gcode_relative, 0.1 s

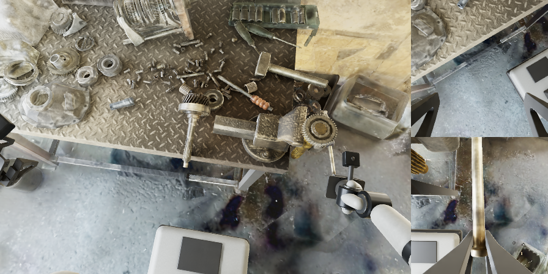R 376 -389 61, 42 1 -91, 0 -100 -1, 12. L 270 465 289, 44 -25 -86, -51 -86 -1, 88. Camera 124 -19 1000, 34 5 -94, 15 -99 0

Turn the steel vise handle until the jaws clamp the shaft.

T1 G91 G1 X3.4 Y0.9 Z8.4 A0.1 B3.6 C0.3 S0.0
T2 G91 G1 X0.0 Y0.0 Z0.0 A0.0 B0.0 C0.0 S90.0
